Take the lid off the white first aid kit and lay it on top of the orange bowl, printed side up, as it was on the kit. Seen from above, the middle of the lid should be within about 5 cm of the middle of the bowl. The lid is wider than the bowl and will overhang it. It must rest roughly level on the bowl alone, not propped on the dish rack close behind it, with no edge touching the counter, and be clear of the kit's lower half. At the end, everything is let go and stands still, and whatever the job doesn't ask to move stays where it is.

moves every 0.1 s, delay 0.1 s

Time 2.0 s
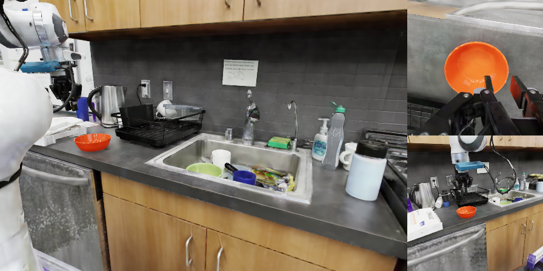C516 R373539462508599512405504531029e409438348

R433512567504502493500
R434515566503502493500
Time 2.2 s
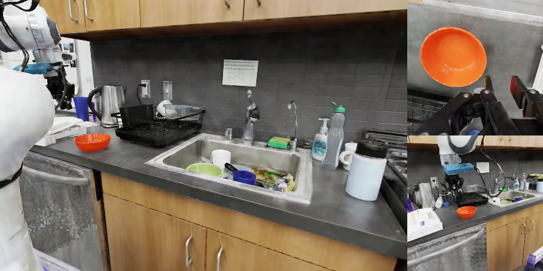C516 R363539470511598516405506531029e407442357

R441517561502503494500
R447518557502503495500
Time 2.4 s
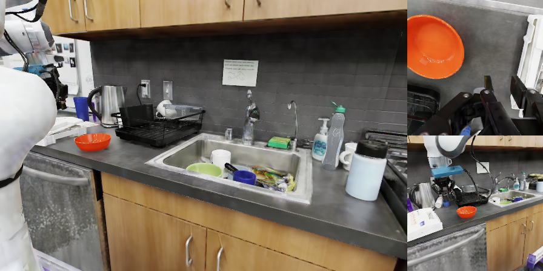C516 R352541478514597518405508531029e403448366

R459518549501503496500
R467516543500503497500
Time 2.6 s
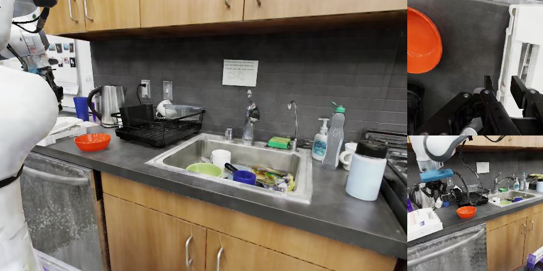C516 R344544485516597519405509531029e398455373

R477511533500502497500
R485507525500502498500
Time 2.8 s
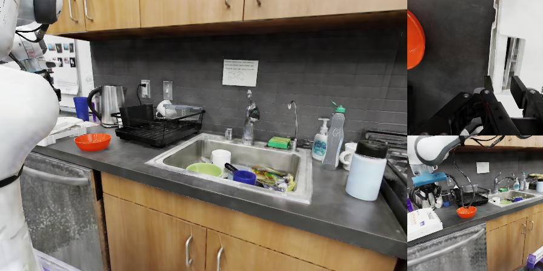C516 R339547490516597519406510532029e394462379

R492503517
R498499511
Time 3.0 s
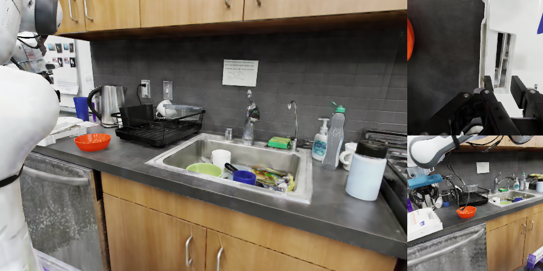C516 R336548493516597519406510532029e392466381

R502498507
R503497504500501497500
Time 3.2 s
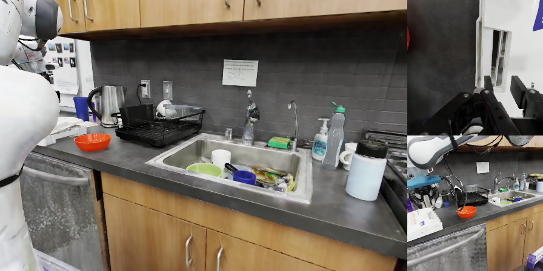C516 R335548494516597519406509532029e391468382

R503498503500501497500
R503499502500501497500
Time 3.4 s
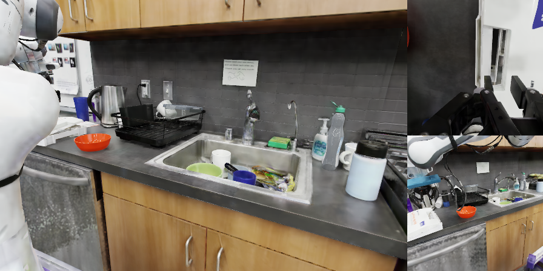C516 R336548494516597519406509533029e391468383

R502500502
R501501502
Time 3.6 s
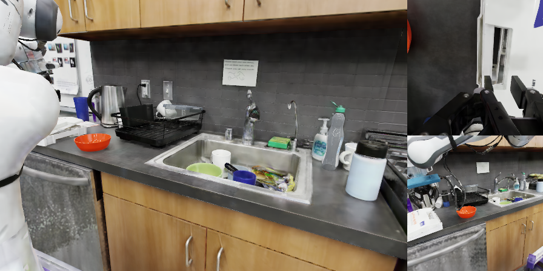C516 R336548495517597519406511533029e391469383

hold
hold
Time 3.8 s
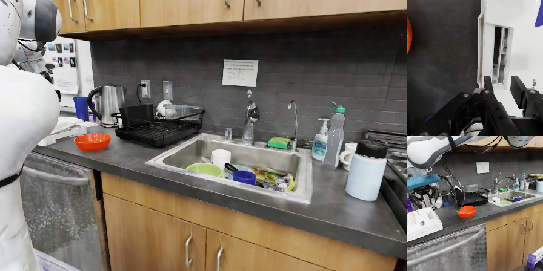C516 R336548495518597519406511533029e390469383

hold
hold
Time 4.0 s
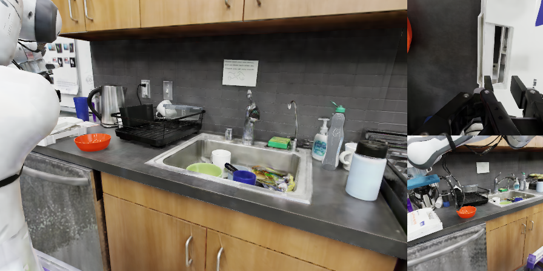C516 R336548495519596519406512533029e390470383

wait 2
R502503499
R504508500499499500500
R507518503498498501500
R511528505498497502500
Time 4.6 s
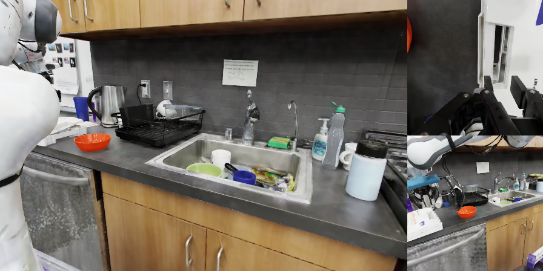C516 R336549495519596518407512534029e390470383

R512533507498496502500
R511534508498496503500
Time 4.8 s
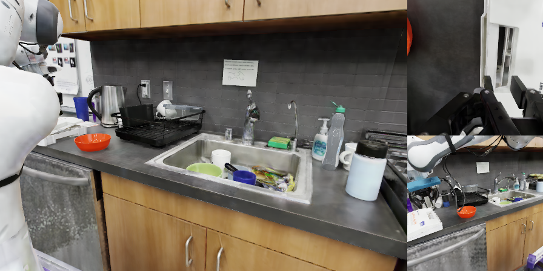C516 R338552496519597517407513534029e390471384

R508530507499496503500
R505525505499496503500
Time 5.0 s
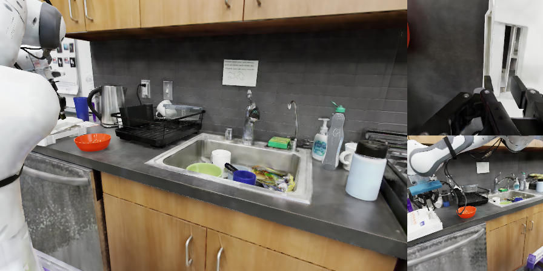C516 R340557497519597516407513533029e391473386

R502520504500496503500
R501517503500496502500
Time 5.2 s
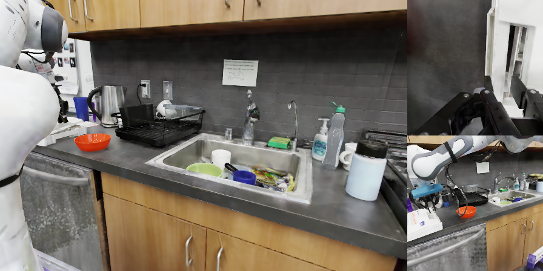C516 R341561498519597515407513533029e391475387

R501517503501496502500
R502517503501496502500
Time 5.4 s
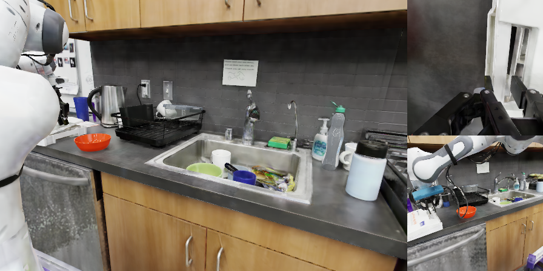C516 R341563498519597515406513533029e391476387

R502515503501496502500
R502513502501497502500
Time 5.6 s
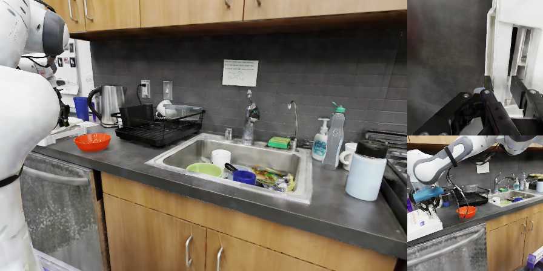C516 R341565498519597515406513533029e391476388

R501508502501497502500
R501505501501497502500
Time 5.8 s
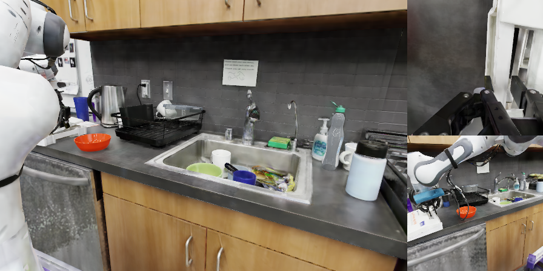C516 R342567499518597515406513533029e391477388

R500503501501497502500
R500502501501497502500
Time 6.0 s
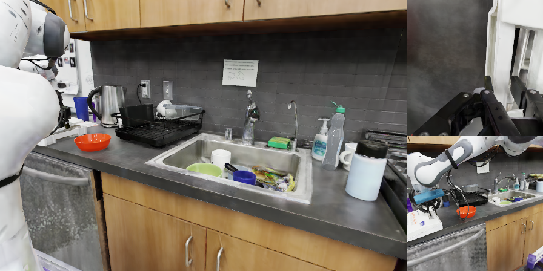C516 R342567499518597515406513533029e391477388

R500502501501497502500
R500502501501497502500
R501502500500497502500
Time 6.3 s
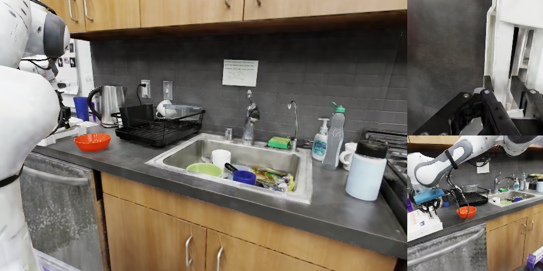C516 R341567499518597516406512532029e391477388

R502501498
R502499497
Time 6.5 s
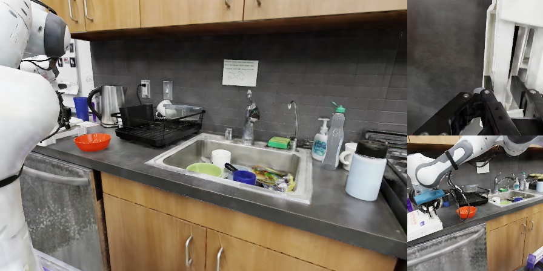C516 R342568500517597517406511531029e391477389

R500497496
R499496496
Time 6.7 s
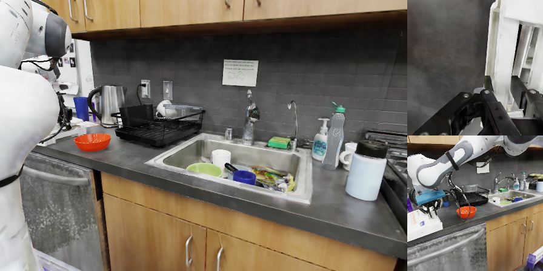C516 R342569500517597517405511530029e392477389

R498496496
R498497496
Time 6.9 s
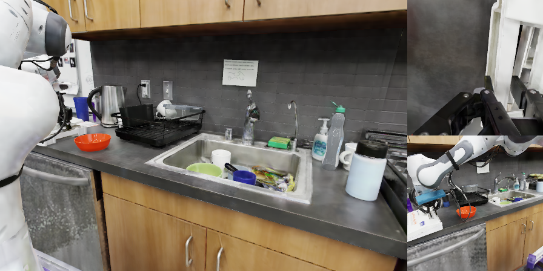C516 R342568500517597517405511530029e392477388

R499499497
R500500498
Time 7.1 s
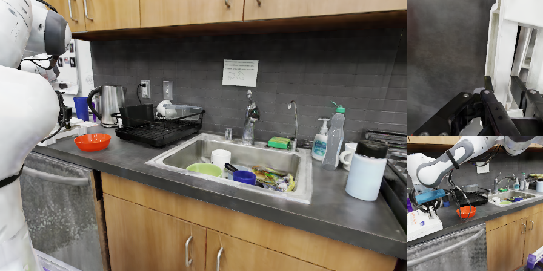C516 R342568499516597517405511530029e392476388

hold
hold
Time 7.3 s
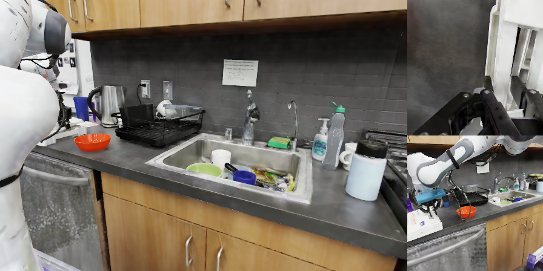C516 R342568499516597517405511530029e392476388

hold
hold
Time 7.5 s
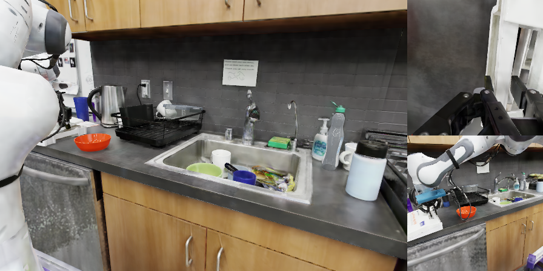C516 R342568499516597516405510530029e392476388

hold
R499501500500500499471
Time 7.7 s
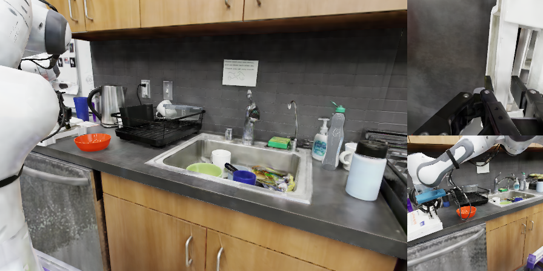C516 R342568499516597516405510530029e392476388

R499501500500500499471
R500501500500500499473
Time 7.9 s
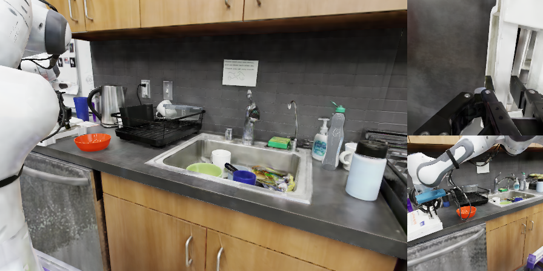C516 R342568499516597516405510530023e392476388

R500501500500500499482
R500501500500500499482
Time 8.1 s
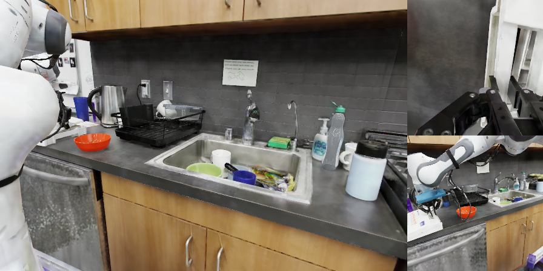C516 R342568499516597516405510530018e392476388

R500501500500500499482
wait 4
R499496501
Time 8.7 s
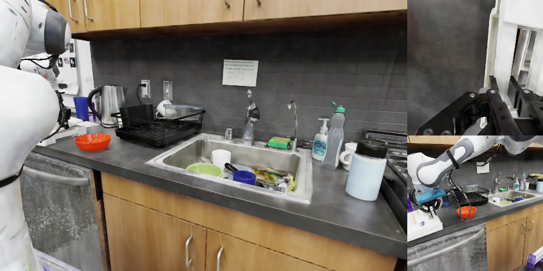C516 R342568499516597516405511530018e392476388

R498492502
R496483501
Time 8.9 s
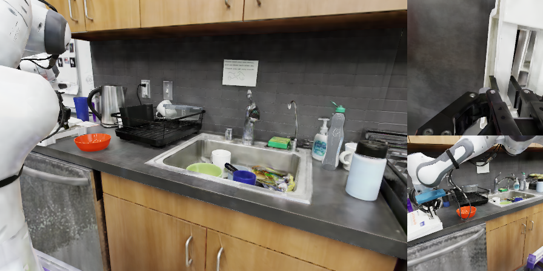C516 R341568498516597516405511530018e392476388

R493475502501501500490
R494460502501503502490
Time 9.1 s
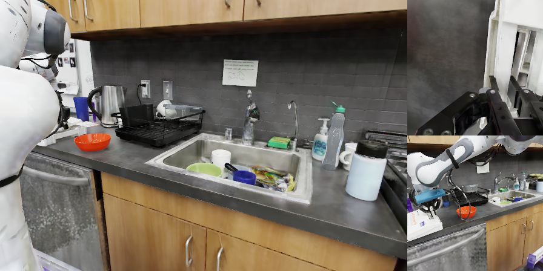C516 R341567498517597515405512530018e391476388

R496448502500504503490
R514446491499507505490
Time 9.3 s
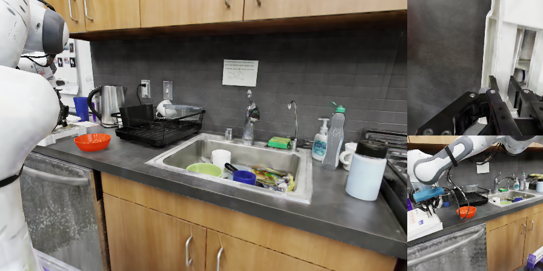C516 R340563498517597515405512530018e391475387

R530449480498509507490
R549469467497511509490
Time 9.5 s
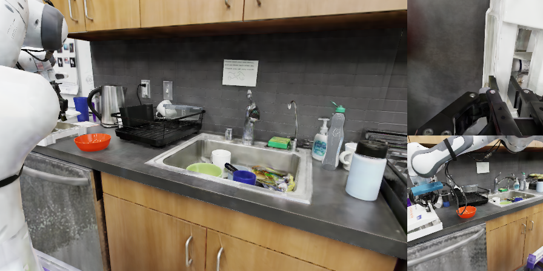C516 R341556498516598515406510533018e392472386

R564488456497513509490
R569503450497512509490
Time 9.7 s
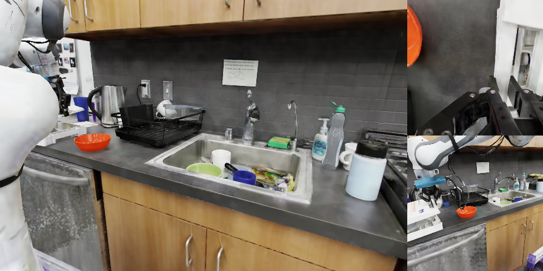C516 R348551495513598512408508538018e396466383

R568510447499512509490
R558510448500509507490
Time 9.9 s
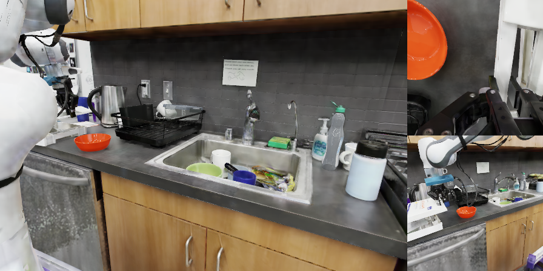C516 R358553490510599508410506543018e402459379

R550507452501507506490
R538502459502504505490
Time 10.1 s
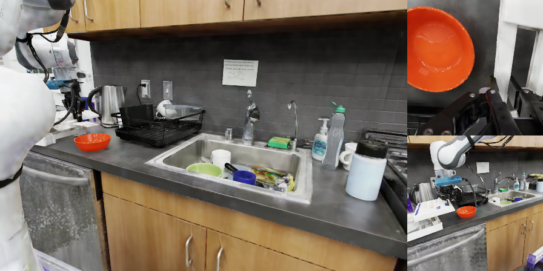C516 R368556483508599506412505548018e406454374

R530499467503502504490
R521496477503501503490
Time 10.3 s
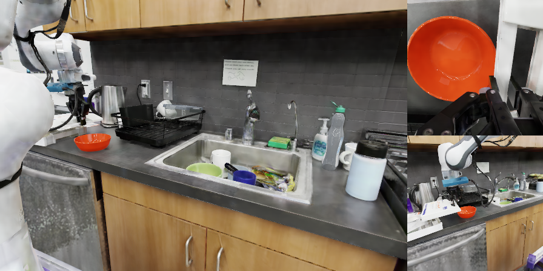C516 R374557478507600505413504550018e409450370

R514494484504500503490
R506493492504500503490
